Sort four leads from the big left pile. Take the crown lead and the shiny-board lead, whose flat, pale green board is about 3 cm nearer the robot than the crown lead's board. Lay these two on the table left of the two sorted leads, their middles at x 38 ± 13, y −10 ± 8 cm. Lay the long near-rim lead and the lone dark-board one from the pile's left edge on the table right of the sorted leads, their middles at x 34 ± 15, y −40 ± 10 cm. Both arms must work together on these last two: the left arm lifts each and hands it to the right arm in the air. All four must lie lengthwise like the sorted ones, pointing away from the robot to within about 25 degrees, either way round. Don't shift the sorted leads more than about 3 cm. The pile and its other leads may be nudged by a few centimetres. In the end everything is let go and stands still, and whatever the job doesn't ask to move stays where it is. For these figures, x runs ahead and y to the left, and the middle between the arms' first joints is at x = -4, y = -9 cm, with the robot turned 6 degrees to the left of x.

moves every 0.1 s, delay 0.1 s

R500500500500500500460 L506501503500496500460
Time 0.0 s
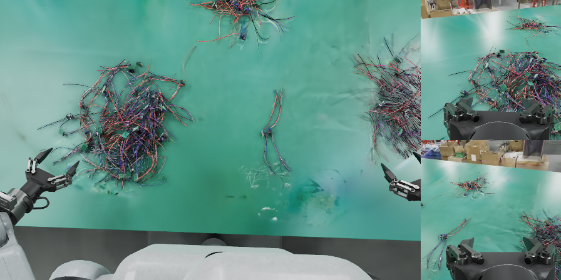C579 R616751286476556579595497530090e575731162 L393784293536555575590501456089e413725166

R500500500500500500460 L512502507500491499460
R500500500500500500460e509487486 L523502510500487498460
R500500500500500500469e513482482 L527500513501484499467
R499504497498499500481 L531499515501484498479
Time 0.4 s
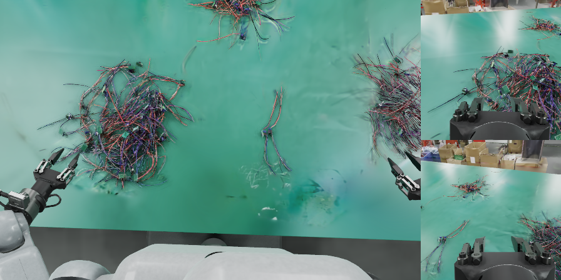C579 R616751287476555580595497530044e576729161 L397786296524556579596500471044e422727164

R499501500500500500490 L531499516501484498489e530501491
Re511483485 L529499516502483499500e525498492
Re514478481 L531502512501484498500
R499502497 L532503512500483497500
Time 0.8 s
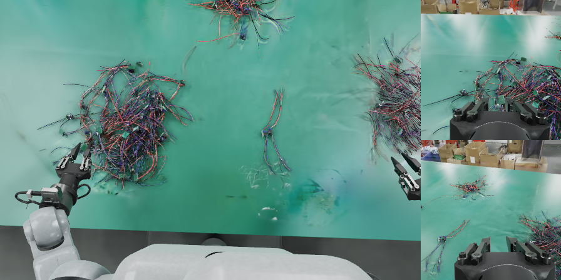C579 R616751287477555580595497530030e578725157 L407787301504555583600500496028e436729162

L529502515501482498500e526503502
L530503515495486497500e505505507
Re511485489 L531507512488491496500
Re512484489 L527502516487493497500
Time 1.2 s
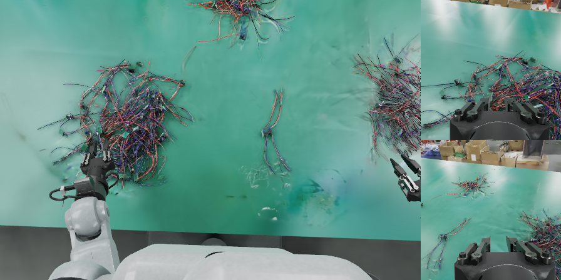C579 R616751286476555580595497530030e580722155 L417790305486561578598497520028e444731164

R500502499 L527503516486493496500e397506537
L524507512484495498500e378499556
L525511508482495497500e407501567
L519511504485497499500e445502556
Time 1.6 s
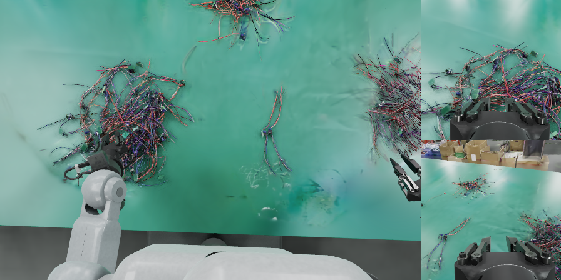C579 R616751286476556579595497530030e583719152 L425791311482574565595495532028e421735177

Re507490494 L514508505488498500500e472504546
Re507489493 L512506506491497499500
R500502498 L509503507493497498500
L509504505494498498500e494503525
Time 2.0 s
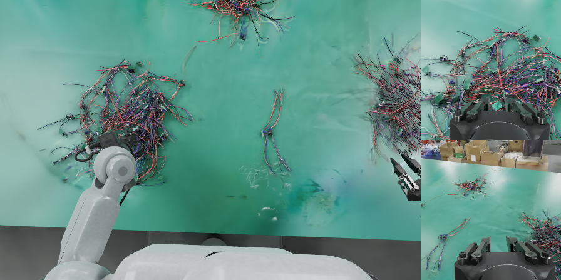C579 R616751286476556580595497530030e584717151 L430794313481584550593499537028e408737195

L506503504495498499500e490500523
L503502503
Re506491495 L503501502498499500500
Re507490495 L504503501497499500500e488496516
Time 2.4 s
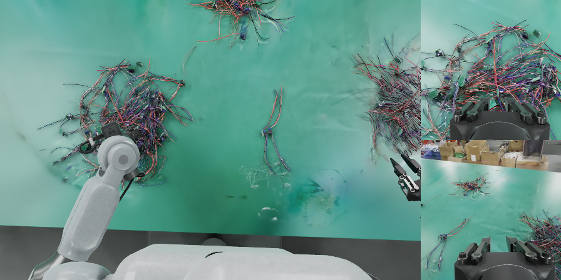C579 R616751286476555580595497530030e584716151 L432795314481587545592500539028e406737203

L507503503496499499500e484494521
L502502504496499500500
L503501503
L502501501e490495508
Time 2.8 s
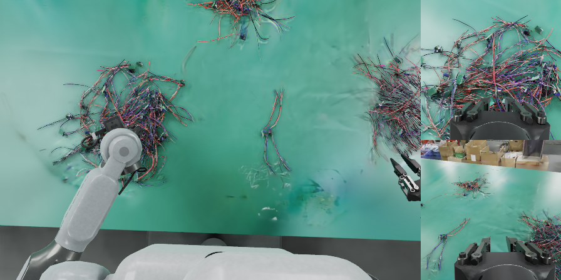C579 R616751286476556580595497530030e586714149 L434796315481590540591501541028e403736208

Re505494497 L502501499e489494506
Re504495498
hold
hold
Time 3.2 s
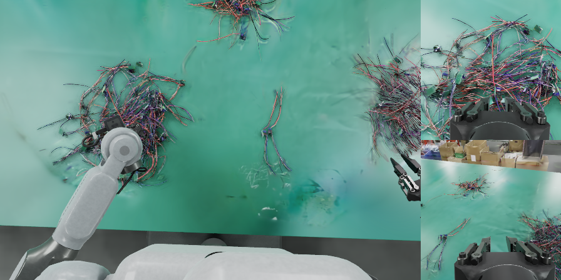C579 R616751286476556580595497530030e586713149 L434796315481590540591501541028e401735210

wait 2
L499507504
L498514508
L496518509e486492515
L496518507e482489518
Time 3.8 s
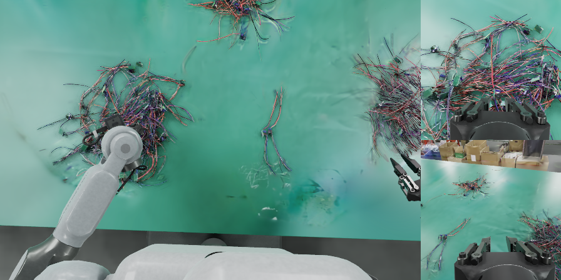C579 R616751286476556580595497530030e586713149 L434800317481590540591501541028e400735212

L493514506
L497512504
L498506502500499500472e492494508
L498503501500499500472e492494507
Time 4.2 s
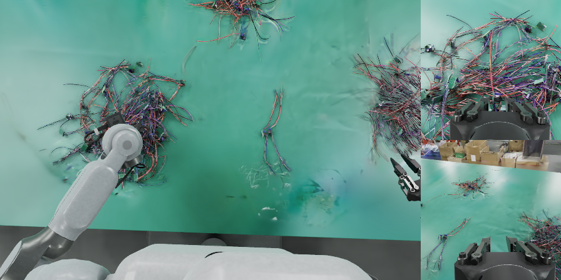C579 R616751286476556580595497530030e586713149 L433804319482590540591500541023e396732216

L495503499499500501482
L497503498499500501486
L497502498499500501486
L497502498500500501486
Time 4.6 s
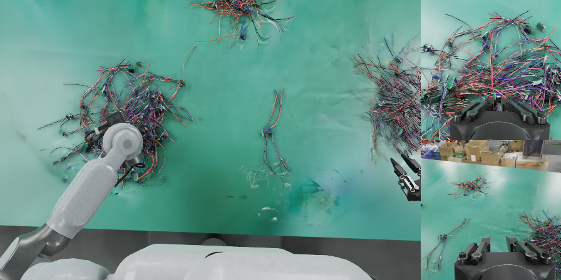C579 R616751286476556580595497530030e586713149 L433804320482590540591500541014e395731217

L497490498
L497479498
L501460501e483486512
L504447504e479482518
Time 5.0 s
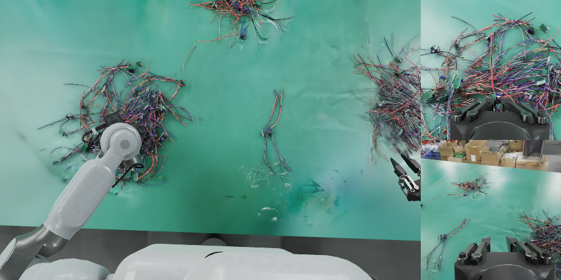C579 R616751286476556580595497530030e586713149 L431800318480590538591502542014e393730218

L503445507
L506450505
L504469504e490489512
L504486505e491491509
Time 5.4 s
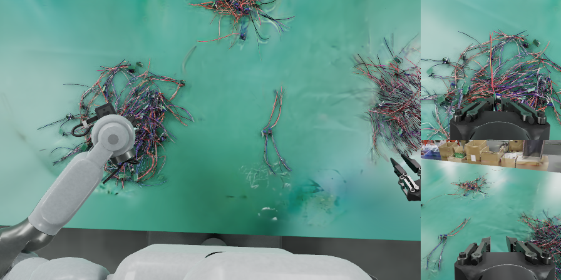C579 R616751286476556580595497530030e586713149 L432782319480590539591502542014e387725223

L502498501
L504498501
L503498501
L503498501
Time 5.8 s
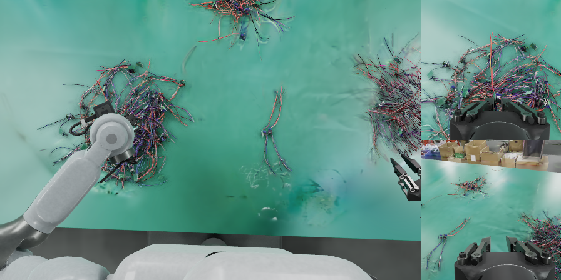C579 R616751286476556580595497530030e586713149 L432780319480590539591502542014e385723224

L502498501
L502499501
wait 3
L506502500499501499490e502502503
L520507501499503498490e506505508
L539515501498506496490e512508515
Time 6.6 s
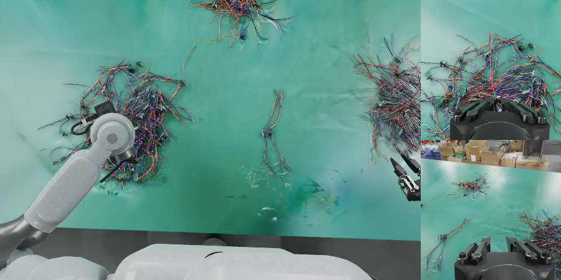C579 R616751286476556580595497530030e586713149 L434780319482590540591500540014e386723226

L558521500497509495490e518511523
L573523499497511495490e524512531
L585522497497514495490e529512537
L592520494498518495490e532509541
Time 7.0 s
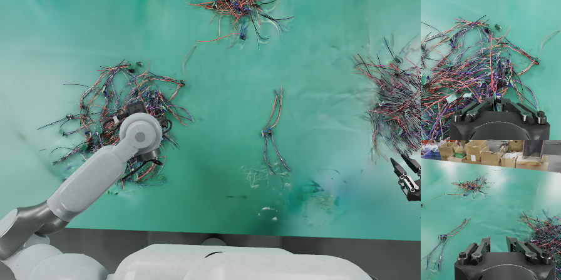C579 R616751286476556580595497530030e586713149 L459788319494592538596495528014e394727235

L593518491499519497490e534505545
L588516488500520500490e536500548
L581514487502521502490e537495548
L569512488503521503490e535491545
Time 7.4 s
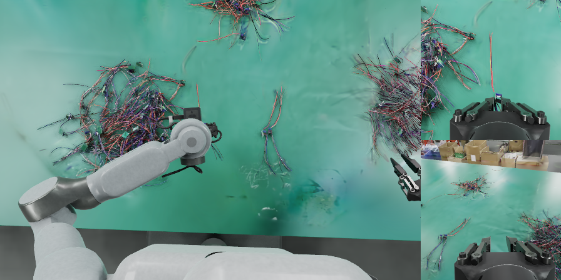C579 R616751286476556580595497530030e586713149 L497794315508592537600491501014e407729253

L556512488504519505490e533488541
L543511491505517506490e530486536
L531509494505514506490e525486529
L519507498505510505490e518488522
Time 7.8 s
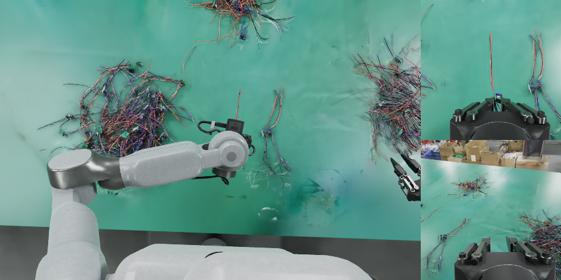C579 R616751286476556580595497530030e586713149 L519798311513591540597497475014e420725268

L510505500503506503490e511492513
L503503500e504497505
hold
hold
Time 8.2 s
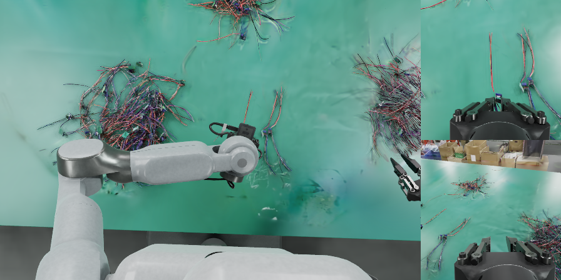C579 R616751286476556580595497530030e586713149 L523800310513590542595501468014e424722273

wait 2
L499511500
L500521500
L498528499
L499528499
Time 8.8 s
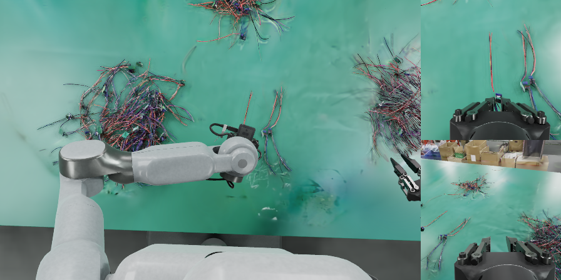C579 R616751286476556580595497530030e586713149 L524804310513590542595501467014e425723273

L498523500
L498517500
L499508500500500500514
L500503499500500500514
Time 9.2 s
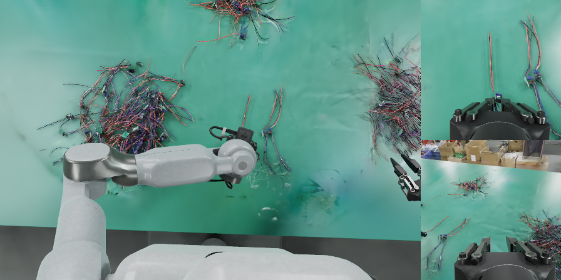C579 R616751286476556580595497530030e586713149 L523812310513590542595501468014e426724272

L500487499500500500512
L500475498
L501456499
L500445498
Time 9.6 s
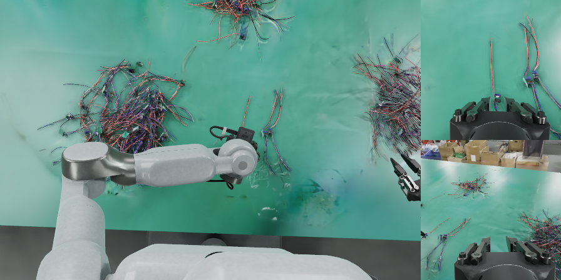C579 R616751286476556580595497530030e586713149 L523806309512590541595502468026e425723273

L502443498e492480517
L502448497e494477520
L500469500
L500489500
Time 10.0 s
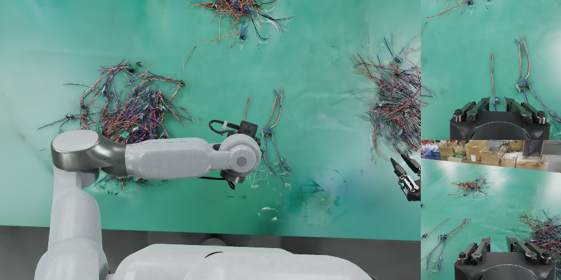C579 R616751286476556580595497530030e586713149 L523786308513590541595501468026e423717278

hold
hold
hold
hold
L497501503e497499500
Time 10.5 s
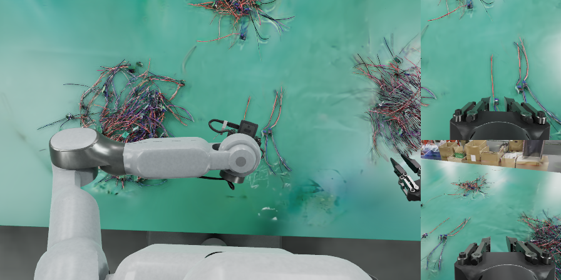C579 R616751286476556580595497530030e586713149 L523785308513590542595501467026e422715279

L489504510503501500500e489493501
L477507519505502501500e478485503
L463510527507503502500e469477504
L453510533508505502500e460470503
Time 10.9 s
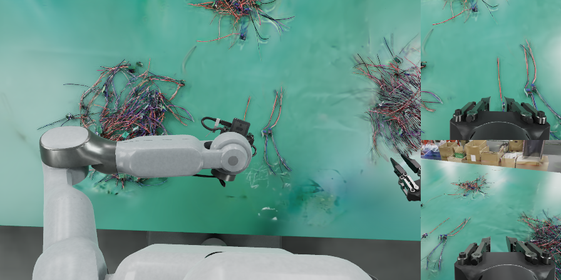C579 R616751286476556580595497530030e586713149 L517787313514588546594503466026e416711279

L440510534508506503500e454464499
L430509533507507504500e450459495
L423508528505507504500e448455489
L417507520503507504500e448453481
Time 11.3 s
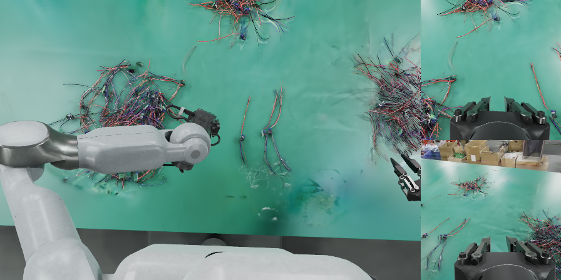C579 R616751286476556580595497530030e586713149 L492791326516583553590510458026e398697277

L413505509501507504500e449453474
L413504498499507503500e452455467
L418503487497506502500e457459461
L424503476495504501500e463465457
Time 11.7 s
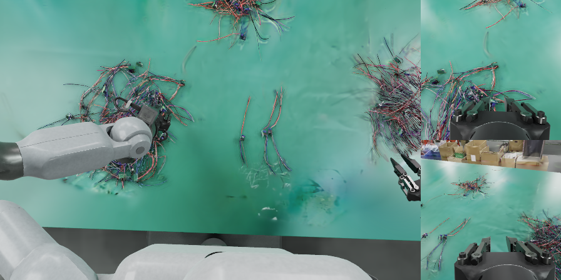C579 R616751286476556580595497530030e586713149 L459793329518583552585513449026e378679266

L435502468494503499500e469470456
L447502464494502498500e475476457
L459502465494501497500e481483460
L471501468494501497500e486488466
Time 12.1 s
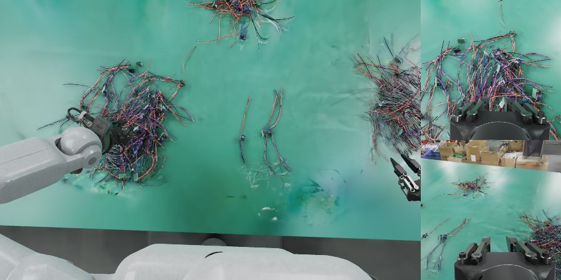C579 R616751286476556580595497530030e586713149 L434794316522587544583507444026e366668249

L480500475496500497500e490492474
L490500485498500498500e495495485
L497500494e498499495
hold
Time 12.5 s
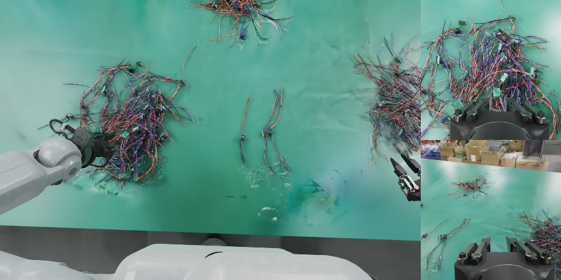C579 R616751286476556580595497530030e586713149 L427795307525588540583502444026e362665240

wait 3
L502507503
L503514507
L504520508
L503522509
